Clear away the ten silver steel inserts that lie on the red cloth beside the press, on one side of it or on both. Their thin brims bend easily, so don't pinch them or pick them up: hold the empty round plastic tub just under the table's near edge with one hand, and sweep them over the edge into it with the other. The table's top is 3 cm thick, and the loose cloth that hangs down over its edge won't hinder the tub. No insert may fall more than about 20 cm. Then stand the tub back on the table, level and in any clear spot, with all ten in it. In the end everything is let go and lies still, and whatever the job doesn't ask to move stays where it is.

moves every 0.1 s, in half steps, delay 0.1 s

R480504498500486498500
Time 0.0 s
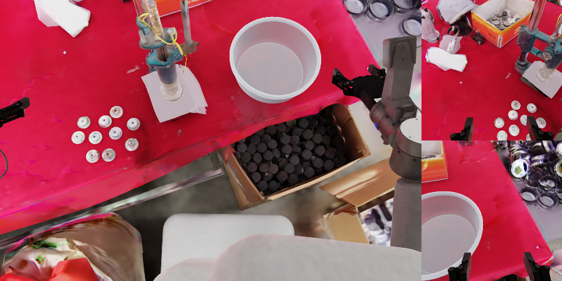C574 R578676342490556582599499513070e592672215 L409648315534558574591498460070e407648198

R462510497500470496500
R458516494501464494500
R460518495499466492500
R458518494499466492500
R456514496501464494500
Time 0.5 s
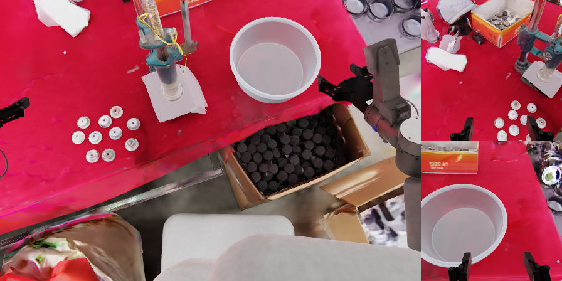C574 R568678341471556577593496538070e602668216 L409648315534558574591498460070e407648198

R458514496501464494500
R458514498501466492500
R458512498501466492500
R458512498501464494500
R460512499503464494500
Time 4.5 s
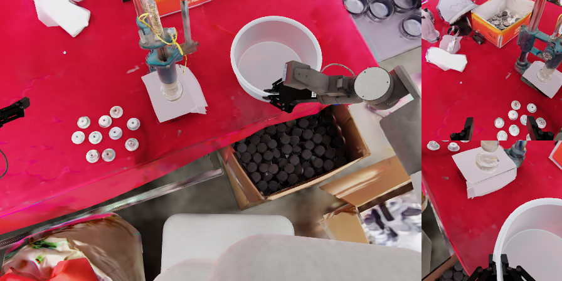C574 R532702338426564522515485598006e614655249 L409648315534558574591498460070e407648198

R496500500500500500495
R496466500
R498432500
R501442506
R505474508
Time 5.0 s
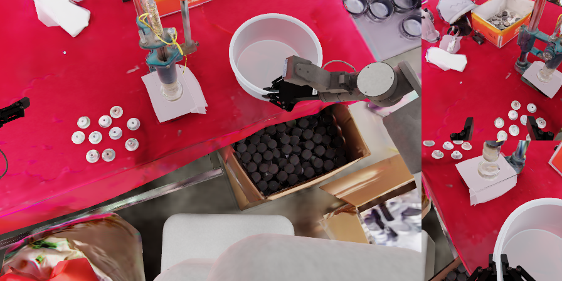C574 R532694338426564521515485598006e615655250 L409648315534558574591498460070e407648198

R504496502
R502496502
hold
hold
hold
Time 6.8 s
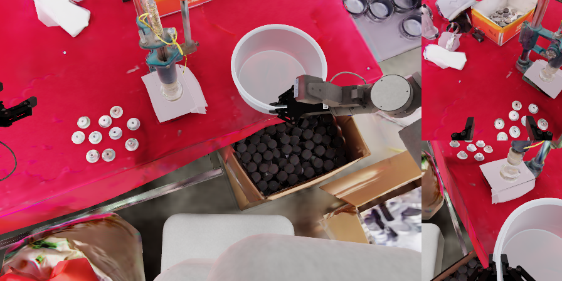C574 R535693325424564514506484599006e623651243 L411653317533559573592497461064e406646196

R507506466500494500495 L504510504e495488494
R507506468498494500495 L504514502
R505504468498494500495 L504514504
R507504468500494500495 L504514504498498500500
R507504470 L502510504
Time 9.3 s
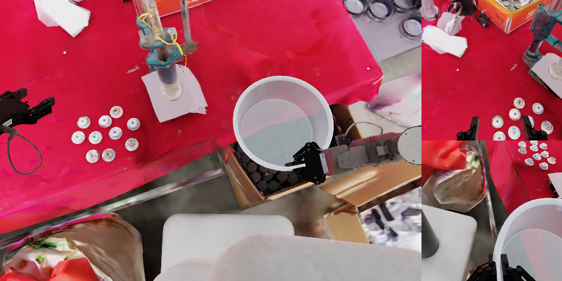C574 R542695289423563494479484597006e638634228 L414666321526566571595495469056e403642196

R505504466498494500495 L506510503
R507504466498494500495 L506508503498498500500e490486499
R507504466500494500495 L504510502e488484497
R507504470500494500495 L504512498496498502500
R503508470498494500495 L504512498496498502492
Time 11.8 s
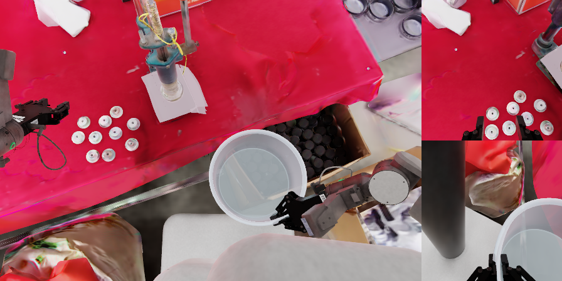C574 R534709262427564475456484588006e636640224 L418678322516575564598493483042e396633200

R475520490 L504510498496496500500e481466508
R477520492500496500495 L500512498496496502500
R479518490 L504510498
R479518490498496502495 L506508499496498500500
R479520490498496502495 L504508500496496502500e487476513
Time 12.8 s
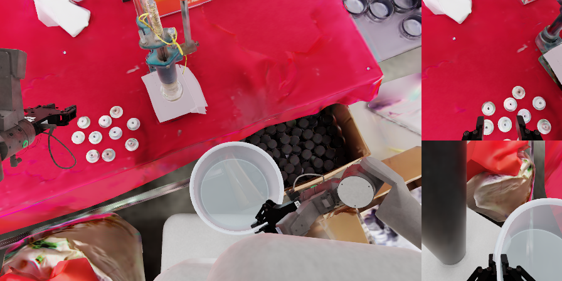C574 R524719258429564470449485585006e627650227 L420682321512579560599492490042e392625204

R479518490500496502495 L506506501496496500500e489480511
R477518490 L506506501496496500492e489476513
R477518492500496500495 L500508498496496502492
R475518490500494500495e483516517 L502510496496496502495
R475520492 L504510496
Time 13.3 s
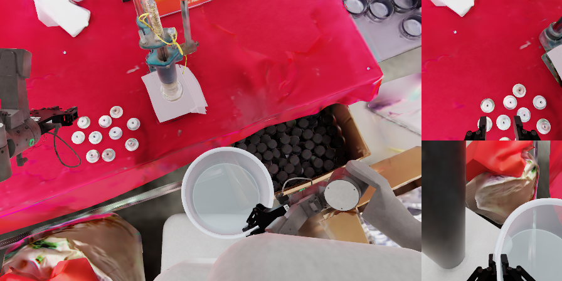C574 R520724256430564467447485583006e623654228 L420684321510582557600492494035e390622207

R477520492500496502495 L506508499496498500500
R475520490498496502495 L506508499496496500500e491482515
R475520490500496500495 L504506500496496502500
R477516492500496500495 L502508496
R474512494 L504508496496496502500
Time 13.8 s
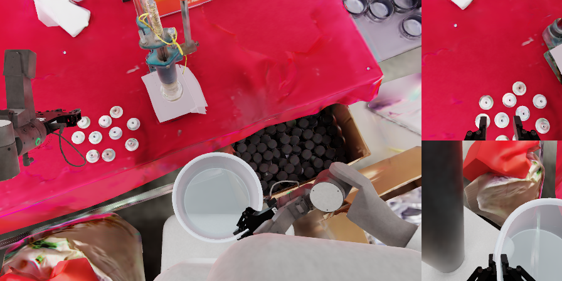C574 R515729254431564465444485582006e619658230 L422686320508583555600492497035e389620210

R472512496500496502495 L504508498496494500500
R468512493 L506508499496496500500
R468512495 L504508498496496502500
R468512493500498500495 L502508496496496502500
R468512495 L504506496496498500500
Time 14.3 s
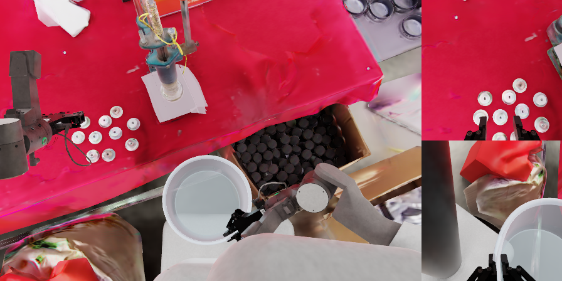C574 R509732254432564464443484580006e614661232 L422688319505585552600493502035e388617213

R468512495500498500495 L504506498496496500500
R472510496 L502506500
R470506497 L502506498496496502493
R468502499 L504508496494496501493
R466500499 L502506498496496502495
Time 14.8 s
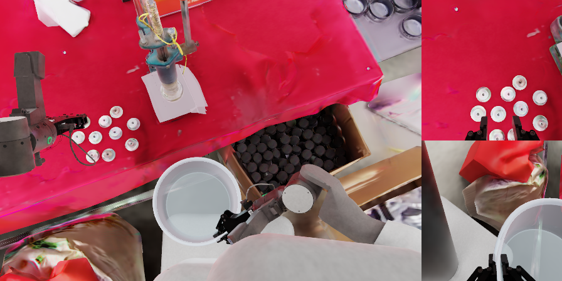C574 R502734253433564463442485580006e608664233 L424690318504587548600493506029e387614217

R466502499 L502506496496496502500
R466502499 L502508496496496502500
R466500501 L502506496496496502500
R466500501 L502508496494496501500
R470502499 L502506498496496502500
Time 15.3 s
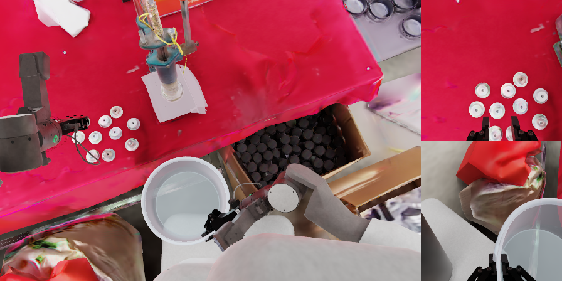C574 R495735254433564463442485580006e603667235 L425692317502589545599493510028e386609222

R470500499 L500506498496496502500
R468500501 L503506494496496500500
R464498501 L501508494494496501500
R466498501 L503508492494494501500e503462532
R466498501 L501508494494496501500
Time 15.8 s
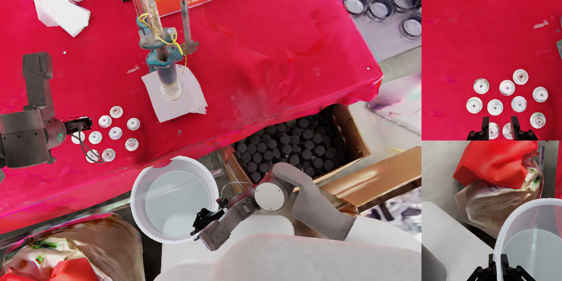C574 R488735254432564463442485580006e598668237 L426693317500591542599494514028e386601228

R466500501 L503510492494496501500
R466498501500502502495 L503508494496496502500
R470498501 L502506496496496502500
R470500499 L503506494496496502492
R468500499 L503506494496496502492
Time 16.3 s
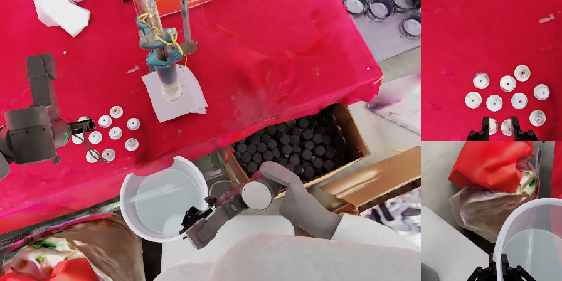C574 R481735255432564464443484581006e592670238 L427695315498593538598495518026e387594235

R466498501 L503506494494496501495
R466498501 L503506494494496501500
R466498501 L502506496496494502500e503500514
R464498501 L503506494494494501500e501506512
R466498501500502500495 L504506494494494499500
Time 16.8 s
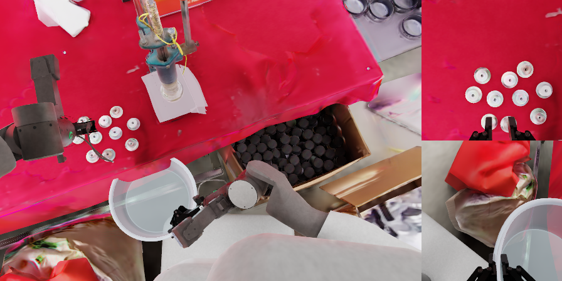C574 R474735256432564464443484581006e586671240 L427696313495594533597497523020e388592239

R470496501 L502506496
R472498500 L502504496496496502500
R474498500 L502504496496496502500
R474498500 L502502498496498502500e500510504
R478498500 L500502496496496500500e496516498
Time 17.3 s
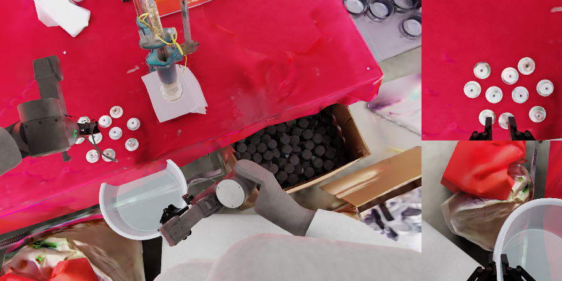C574 R467734257431564465444485581006e581671241 L428697312494595529596498527020e389591242

R480498500e487496515 L502504496
R482500500e489496515 L500504496498498500500
R484500501 L500502496498496500500
R482498498
R484498499 L500500500498498502500
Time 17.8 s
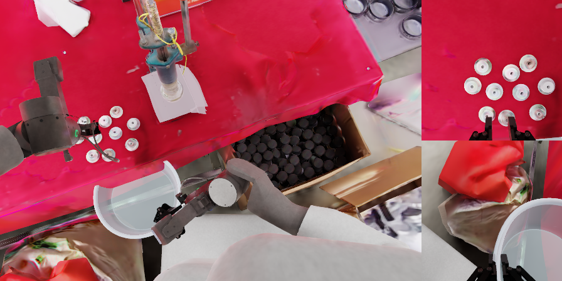C574 R464735257432564465444485581006e578671243 L429698311494596527596498529020e389593243

R486498499 L502502498e498514500
R488498499 Le496520496
R486498499 L503504494496498498500
R486500499 L501504494
R486500499e497496514 L500502498498496500500
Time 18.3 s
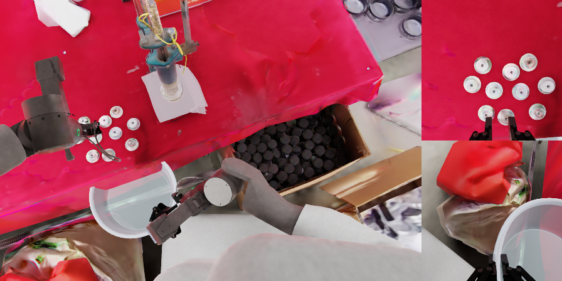C574 R461734258431564465444485581006e575670244 L429698311493596525595499530020e389595243

R488498497e499496514 L500502496
R490498499500500500495
R488500499 L502502498498498502500
R486498499 L502502496e498514500
R488498499 L502500498498498500500e498516498
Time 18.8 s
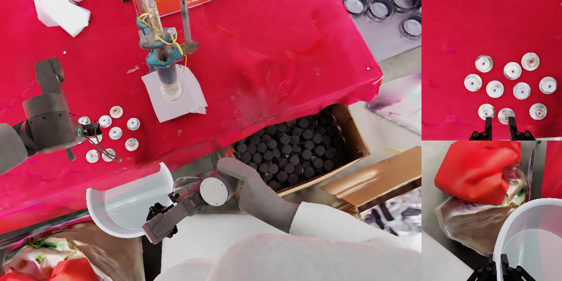C574 R459735258431564465444485582006e574670246 L429698311492597524595500532020e389595243

R490498497 L503502494
R492498497 L500502496
R494498497e501496508
R496498498e503496508
hold
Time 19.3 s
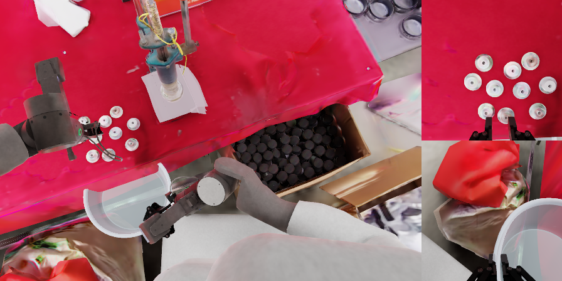C574 R457734258431563465444485582006e573669247 L429699310492597524595500533020e389596243

hold
hold
hold
hold
hold
hold
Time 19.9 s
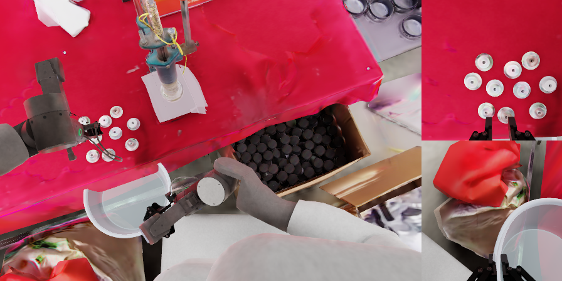C574 R458734258431563465444485582006e573669247 L429699310492597523594500533020e389596244

hold
L495506510498500500493
L489512517498500500493
L484514525500500502495
L484516523
L486516523
L486516523
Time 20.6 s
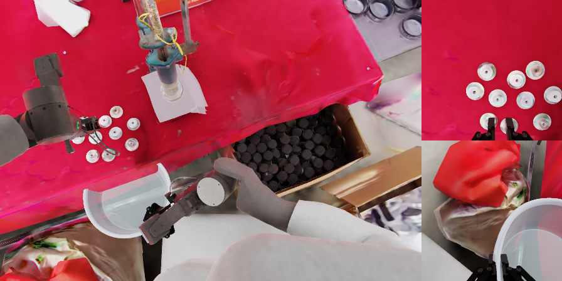C574 R457734257431563465444485582006e573669247 L426702315492597523594500533014e390596247

L486516523
L486514523
L484514525e505508512
L484514525e505510512
L486514525
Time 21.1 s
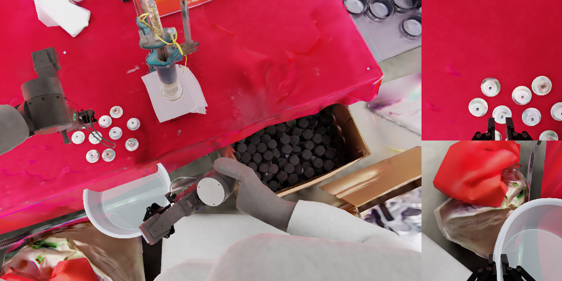C574 R457734257431563465444485582006e573669247 L423705320492597522594500533014e391596251

L486514525
L486512525
L486514523
L486512525
L484510525
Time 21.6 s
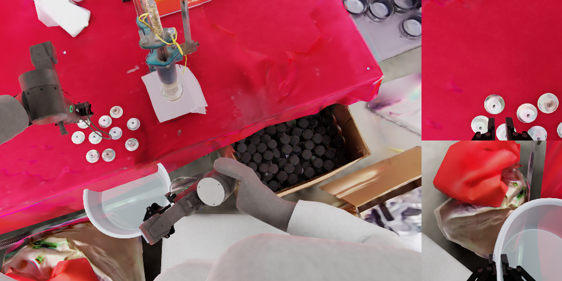C574 R458734258431563465444485582006e573669247 L419709325492597522594500533014e393597255

L484510527
L484510527
L484510527
L486510525
L486510525
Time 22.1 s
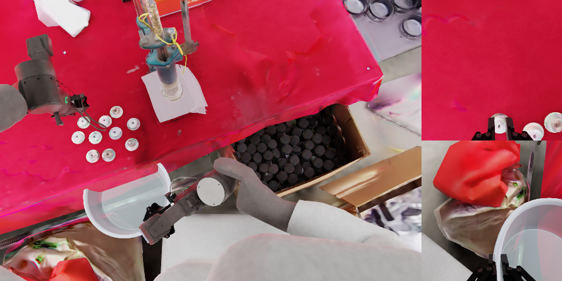C574 R458734258431563465444485582006e573669247 L415711331492597522594500533014e395598259

L490518517
L495526510
L500530502
L500520500
L507510491
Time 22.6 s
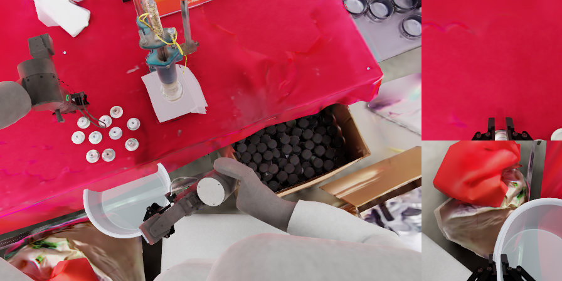C574 R458734258431563465444485582006e573669247 L414717334492597522594500533014e397599262

L513502483
L516502475
L514500475
L514498479
L514498479
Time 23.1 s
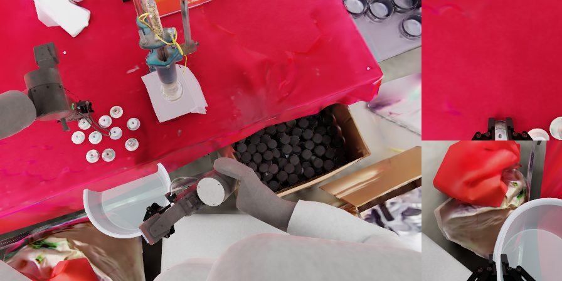C574 R458734258431563465444485582006e573669247 L417717329492597522594500533014e396600261

L516498479
L516500475
L516500475
L514500479
L516500479
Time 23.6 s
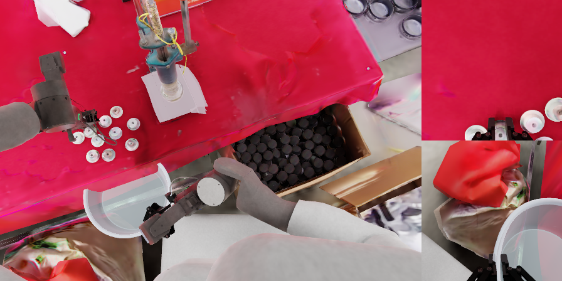C574 R458734258431563465444485582006e573669247 L421717323492597522594500533014e395600258

L516498479
L516498475
L516500475
L516500479
L516500479
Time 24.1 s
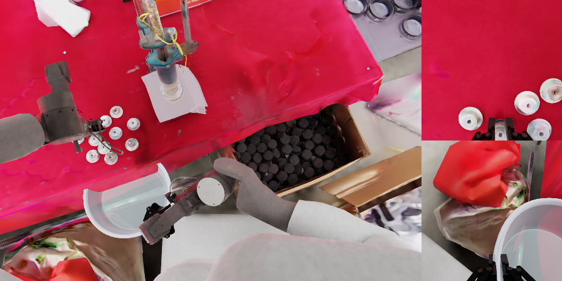C574 R458734258431563465444485582006e573669247 L425717318492597522594500533014e394600256

L516500477
L516500473
L516500473
L514502475
L516502477
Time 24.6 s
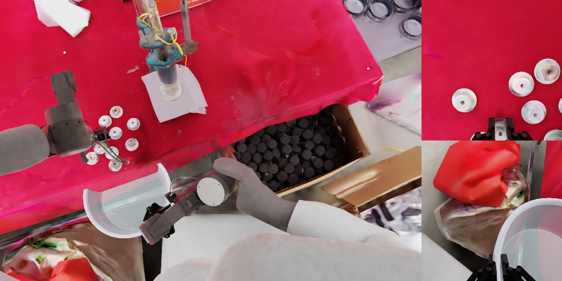C574 R458734258431563465444485582006e573669247 L429717312492597523594500533014e393600255

L516502475e502492502
L516502473e502492502
L518500475
L516498479
L516500479
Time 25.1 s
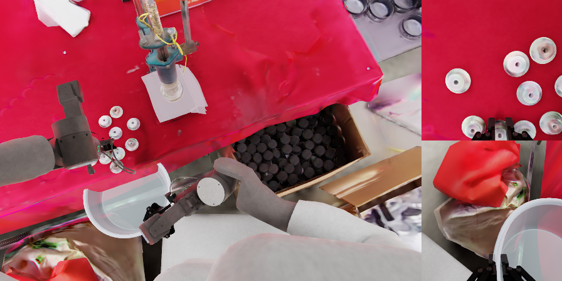C574 R458734258431563465444485582006e573669247 L433717306492597522594500533014e393599254

L516500477
L518500473
L518502471
L514502477
L514502477
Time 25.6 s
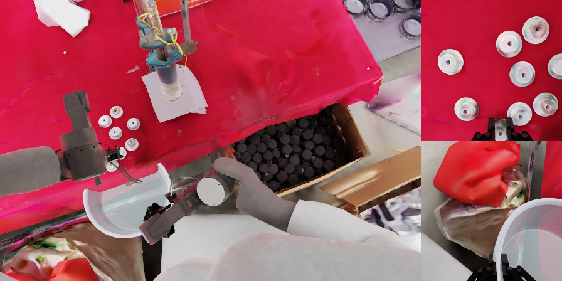C574 R458734258431563465444485582006e573669247 L437717301492597523594500533014e392600254

L514500479
L514502479
L511502483
L511500483
L511500485
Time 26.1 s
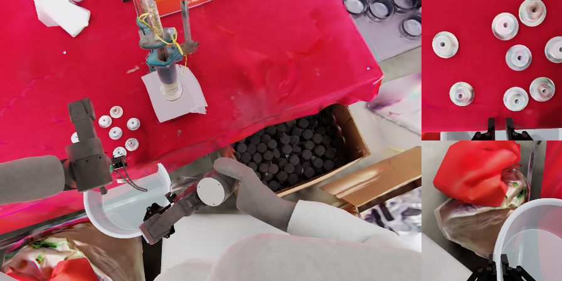C574 R458734258431563465444485582006e573669247 L440717296492597523594500533014e393600254

L509502487e505492508
L507502491e505492508
L504488496
L502474498
L502468498
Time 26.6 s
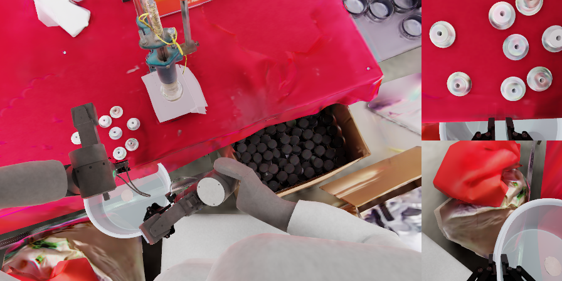C574 R458734258431563465444485582006e573669247 L441715294492597522594501533014e393600255

L502470498
L502482500
L502494502
hold
hold
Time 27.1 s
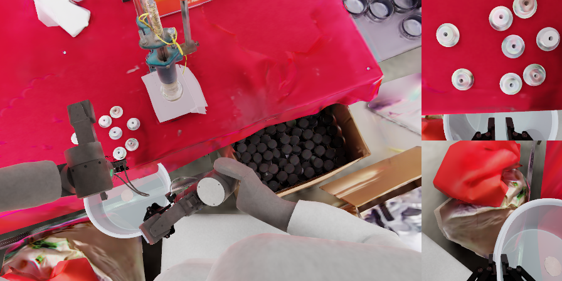C574 R458734258431563465444485582006e573669247 L442711293492597522594500533014e391598251

L493502511e498500498
L475506540502502500500e498500496
L447510576504504500500e498502496
L419510599e498502496
L400504608e498504496
L391498601e498506496
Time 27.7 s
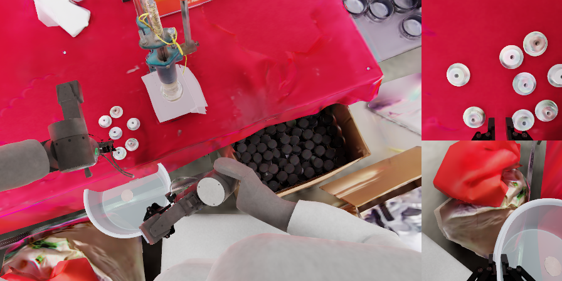C574 R458734258431563465444485582006e573669247 L431713308493597523595500530014e391599250

L395492583500494502500e498504496
L411490561500494500500e498504498
L443492537e498502498
L473496514e500500498
L494498505
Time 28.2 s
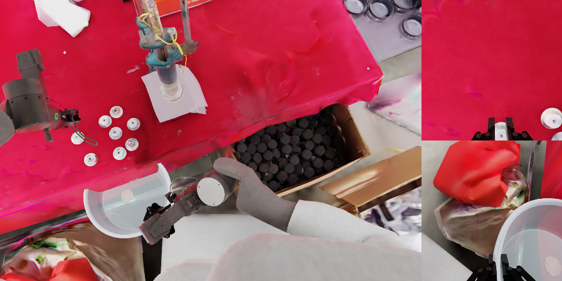C574 R458734258431563465444485582006e573669247 L411712323492597523595500532014e391599250

hold
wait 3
L500510500
L500522502
L500532500
L498528498
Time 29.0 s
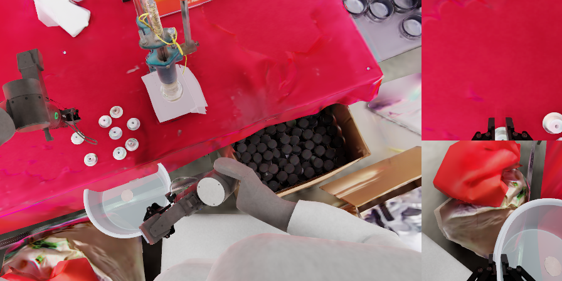C574 R458734258431563465444485582006e573669247 L411714324493597524595499532014e391600251

L505516486e507492513
L512506479e502488504
L518500475
L518498475
L516500473
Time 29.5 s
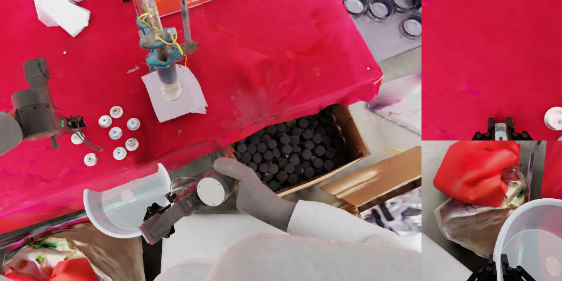C574 R458734258431563465444485582006e573669247 L414717319492597523595500532013e392599252

L516500475
L514500479
L514500479
L514500477
L516500473
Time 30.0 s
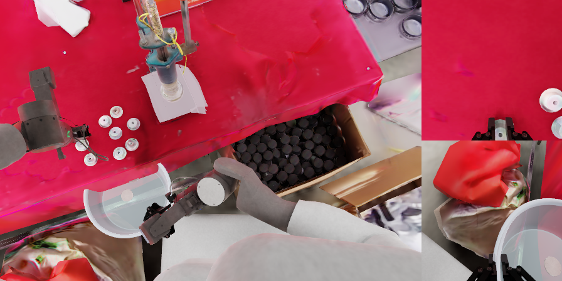C574 R458734258431563465444485582006e573669247 L417717314492597523595500532013e390599249

L516500473e498492496
L516500473e500492498
L518498475
L516498479
L514500477
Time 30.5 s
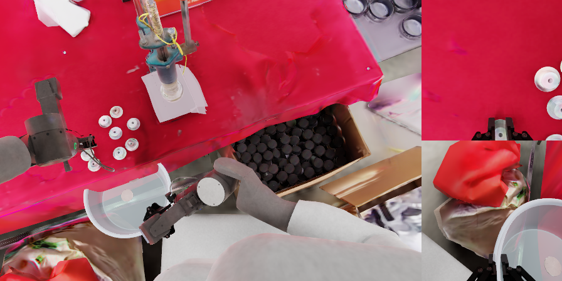C574 R458734258431563465444485582006e573669247 L421717308492597523595500532013e390598248

L514500475
L516500473
L516500473
L516500473
L518502473
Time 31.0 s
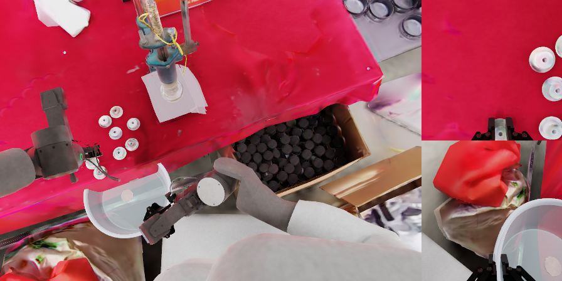C574 R458734258431563465444485582006e573669247 L425717302492597524595500532013e389599245

L514502477e502496502
L514502475
L516500477
L516500475
L514500475
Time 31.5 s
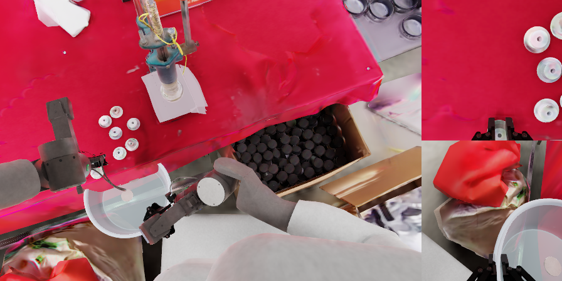C574 R458734258431563465444485582006e573669247 L428717297492597524595500532013e389598245

L512500477
L512502481
L510502481
L510502483
L509500485e501494506
